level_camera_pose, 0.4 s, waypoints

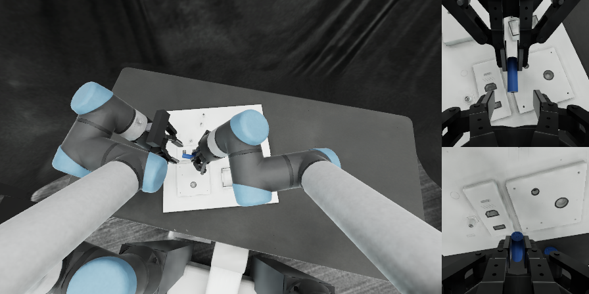R -78 654 233, -49 87 8, -18 -1 -98, 13. L -140 643 242, 48 87 -10, -18 -1 -98, 46. Camera 758, 0 93 37, 100 0 0
R480663308451587508482499402013 L465661311548587490482499402046

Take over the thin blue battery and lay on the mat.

R480663308451586508482499402000 L466660311549587491482500402046
